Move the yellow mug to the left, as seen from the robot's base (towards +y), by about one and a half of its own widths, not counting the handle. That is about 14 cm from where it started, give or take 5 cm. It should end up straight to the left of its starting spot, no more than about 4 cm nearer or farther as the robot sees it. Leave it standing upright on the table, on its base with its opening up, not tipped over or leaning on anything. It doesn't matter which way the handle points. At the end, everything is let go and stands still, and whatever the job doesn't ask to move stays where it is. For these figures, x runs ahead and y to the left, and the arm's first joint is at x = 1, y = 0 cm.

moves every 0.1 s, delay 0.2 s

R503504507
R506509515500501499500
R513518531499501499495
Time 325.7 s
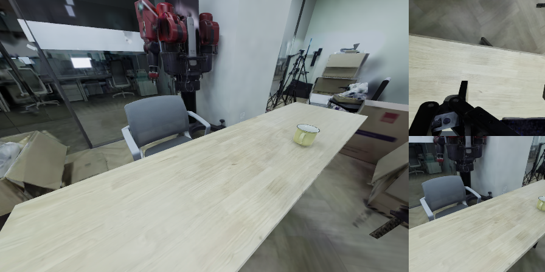C531 R601492314479598494434481427088e649418205

R518525546500501499495
R525532562500501498492
R528537572
R529540577499501496492
R528541580498501496495
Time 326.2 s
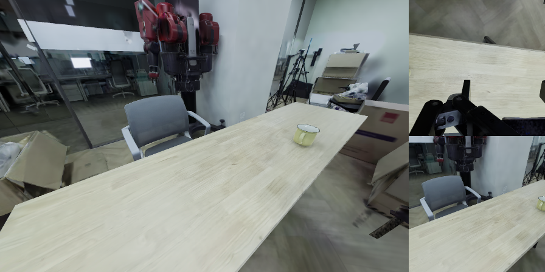C531 R609502329479597494432481429079e643414217

R527542581498501496492
R528543582499501496500
R529544583499501495492
R530546583499501495495
R530547583499501494492
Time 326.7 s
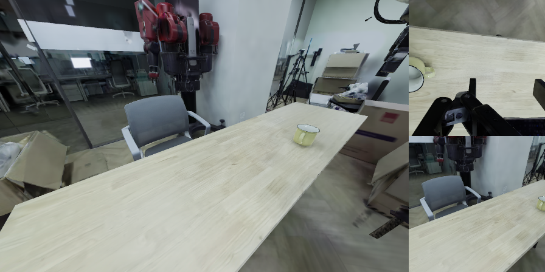C531 R617516350479597492430479432070e630411242

R531549583500501494495
R532552581499500494492
R532554579499500495495
R530556576498500496492
R527557573497500497500
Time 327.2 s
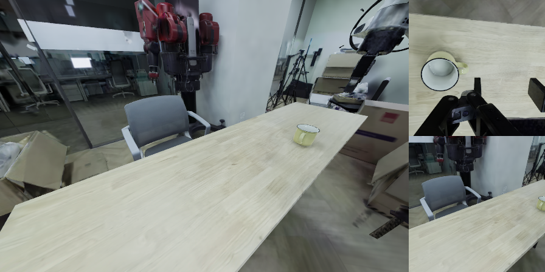C531 R627533375483598493426483435057e612422272

R524558570497500498493
R521560567
R517560559498500499494
R513558551
R507550539499500500495
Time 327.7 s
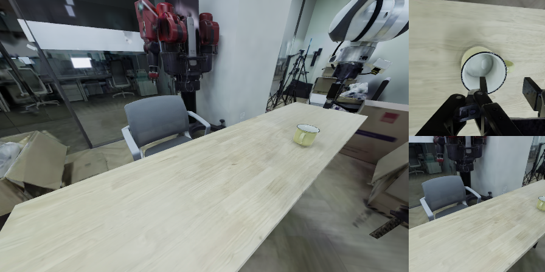C531 R637557398488599490424484437047e609445297

R502541529
R499527520
R497516515
R497505512
R497499510
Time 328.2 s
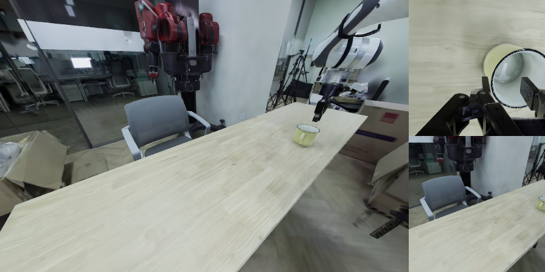C531 R638572404489599489424484437043e611460306

R498496508
R498496507
R498497505
R499499502
hold
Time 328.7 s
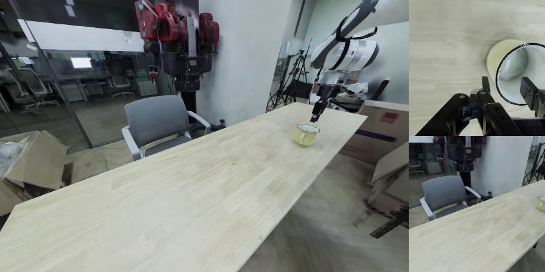C531 R638571407488599490424484437043e612462306

hold
R499502499
hold
hold
hold
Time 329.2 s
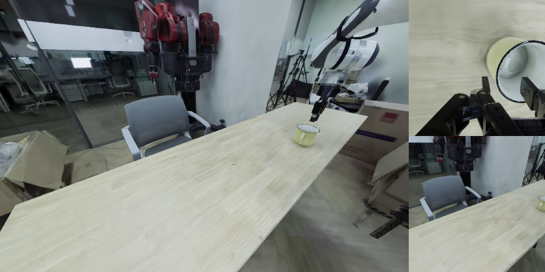C531 R638572407487599490424483438043e613462307

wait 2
R499510499
R498520499
R497533497
R496543498
R499535500
R500530502
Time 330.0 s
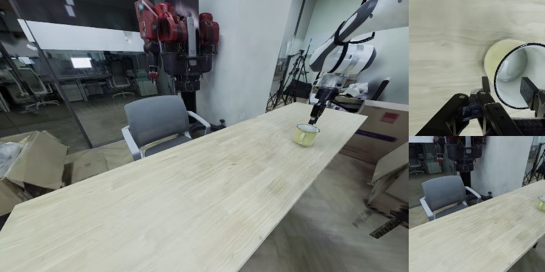C531 R636580405486598488424482438043e612465308

R501524503
R502515505503500499483
R503509506503500499483
R503504507503500499485
R503502507503500500495
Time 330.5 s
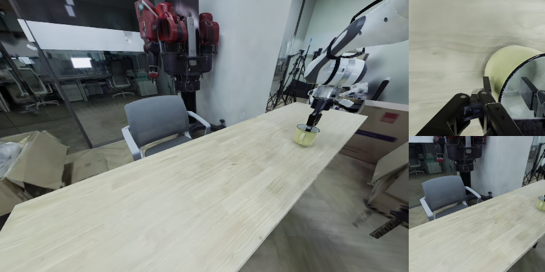C531 R635587404487598487423482438032e612469309

R503501506
R503502505
R502502504
R501502503
hold
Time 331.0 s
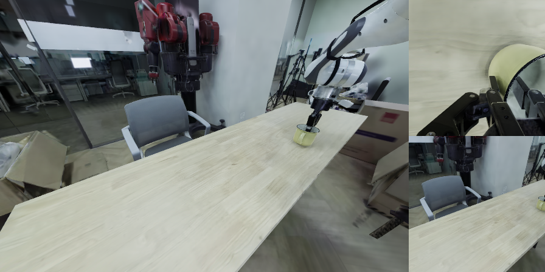C531 R636587405487599489423483438026e612469309

hold
hold
R501499499500499500473
R501498499500499500473
R501496499500499500475
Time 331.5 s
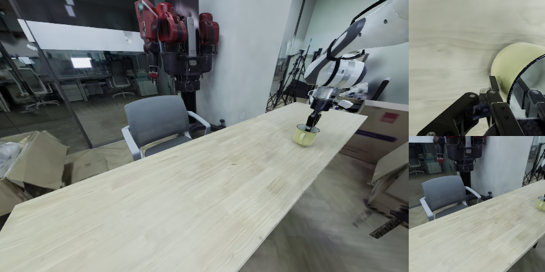C531 R636588405487599490423483438020e612469309

R501495499500499500485
R500488499499500500490
R500482499499500500490
R498472497499500500490
R496462495
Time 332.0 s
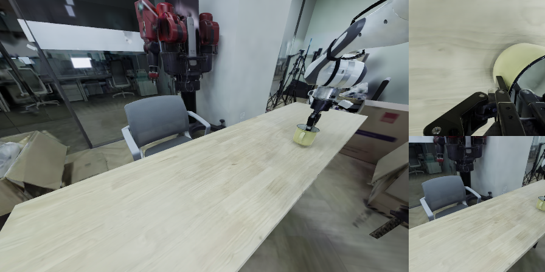C531 R636587406487599490424484438010e613469309

R497464493
R497469491
R498477486497500499490
R498483484496500499490
R499486483496500499490
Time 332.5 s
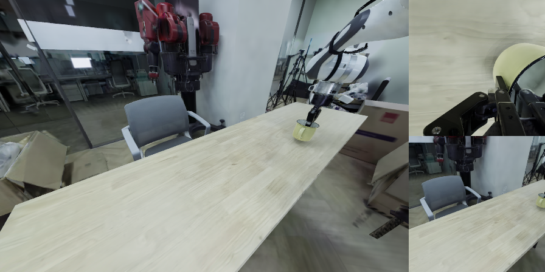C531 R635582409486599493424485437010e612467308

R499485484496500499490
R499485486496500499490
R498488490
R499492494
R499498498
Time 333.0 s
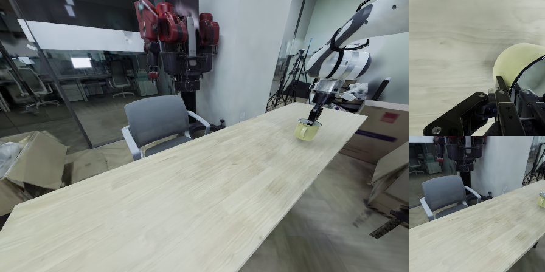C531 R635579405488599490424484437010e611464307

R501502500
R501504501
R501504502
R500503503
R500503504
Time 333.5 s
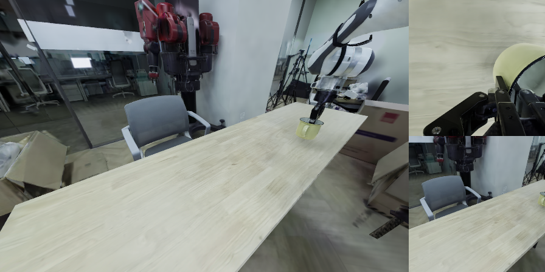C531 R635577403487599489424483438010e611462307

R500503504
R500503504
R501503504
R501503504
R501502504
R501502504
R501501504
R501501503
R501500503
R502500502
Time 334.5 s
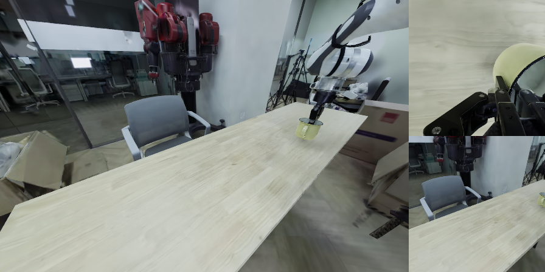C531 R634578404488599489424483437010e611463307

R502500501
hold
hold
R492498494
R484495488
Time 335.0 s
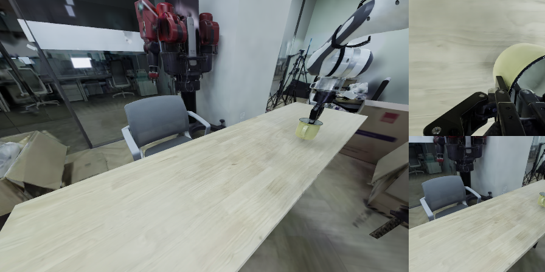C531 R635578404488599489424484438010e610463307

R470494476
R458492465
R450491455
R446490448
R448494445
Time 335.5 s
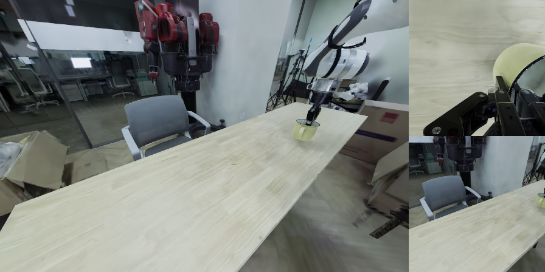C531 R627579401489599489424485437010e606459305

R451499443
R462508451
R473515459500502502490
R485516471501502503490
R493515479501502503490
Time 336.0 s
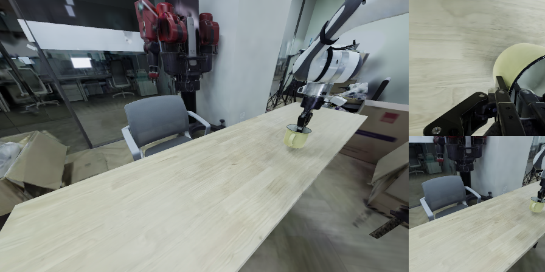C531 R610582388490599488424485436010e598451299

R497509486501502503490
R498506490501501503490
R499504493
R499504494
R499503494
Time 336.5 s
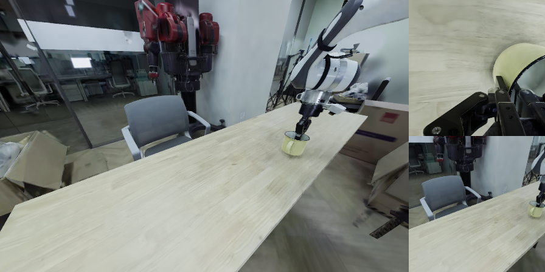C531 R609587385489599488423484438010e597451298

R498503494
R498502494
R498501494
R498501494
R498501494
R499500494
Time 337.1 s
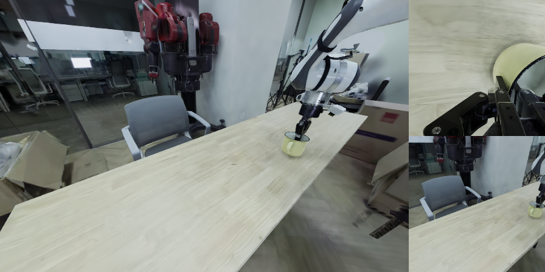C531 R609588385488599489423484438010e597451298

R499500494
R499500494
R498500494
R498500495
R499500496
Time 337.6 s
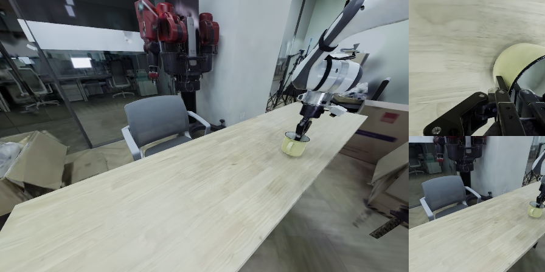C531 R609588384487599490424484437010e597451298

R499500497
hold
hold
R500500500500500499534
R500499500500500499534
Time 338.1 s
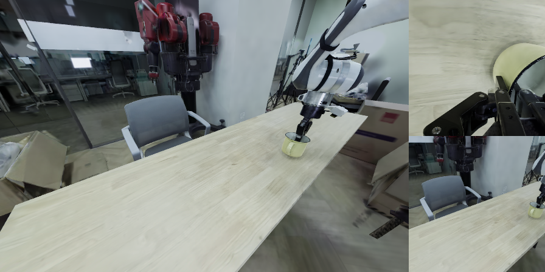C531 R609588383487599490424483438010e597450298

R500498500500500499534
R501496502500500499525
R503487504500500499516
R504479505500500499508
R507460507
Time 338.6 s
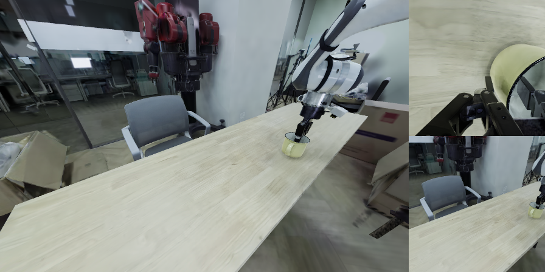C531 R608588383487599489424483438044e598449297

R510444507
R511433506
R511428505
R508447501
R506468499
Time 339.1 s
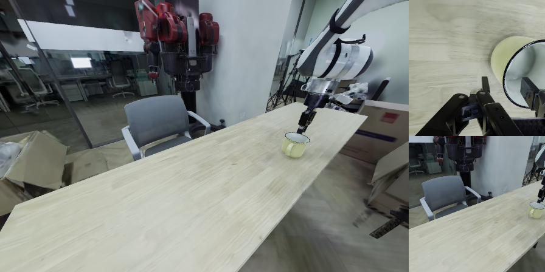C531 R610572386486599491425484436044e599443294

R504487496498502498500
R504499496498502497500
R504501497498502497500
R504500499498502497500
R504498502499501497500
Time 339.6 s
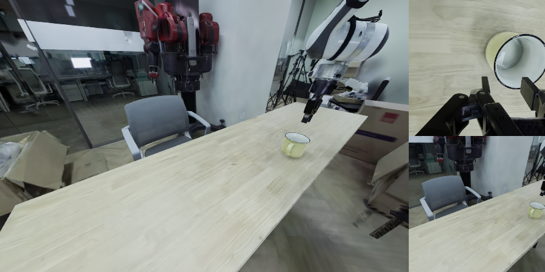C531 R611564385485598490425482437044e601438290

R503498502
R502499502
R501500502
R501500503
R500501503
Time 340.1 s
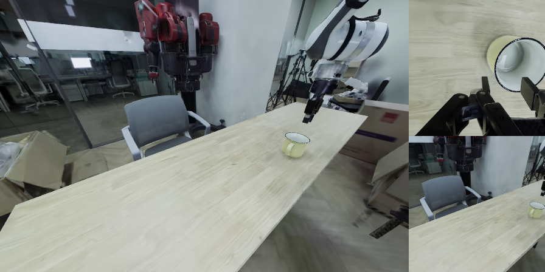C531 R612563385488599490423484438044e600438290

R500501503
R500501503
R500502502
R501502502
R501502501
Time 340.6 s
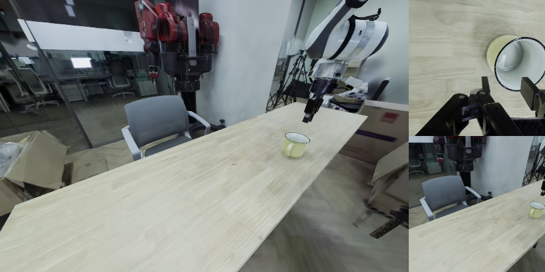C531 R612563386488599490424484438044e600438290

hold
hold
hold
hold
hold
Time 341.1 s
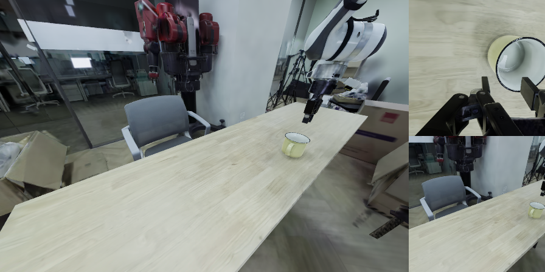C531 R612564386488599490424484437044e600439291

hold
hold
hold
hold
hold
hold
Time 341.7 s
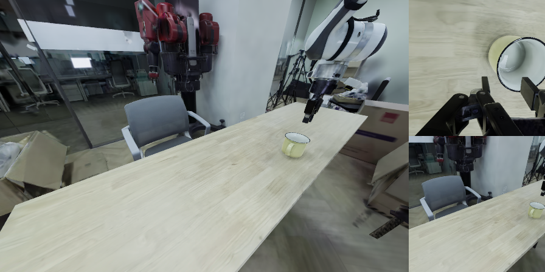C531 R612564386488599490423484438044e600439291

hold
hold
hold
hold
hold
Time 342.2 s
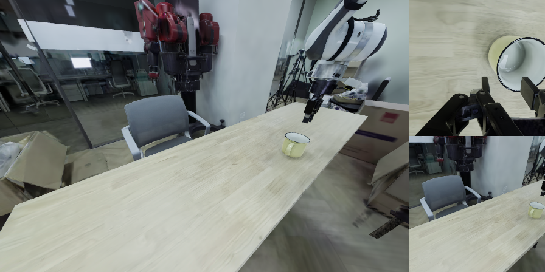C531 R612564386488599490423484438044e600439291

hold
hold
hold
hold
hold
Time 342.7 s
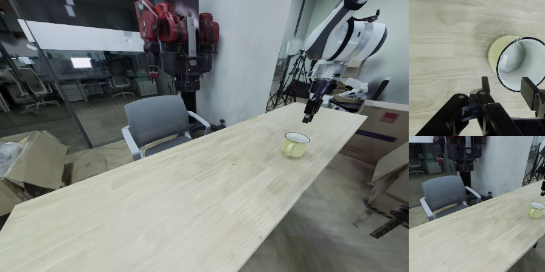C531 R612564386488599490424484438044e600439291

done
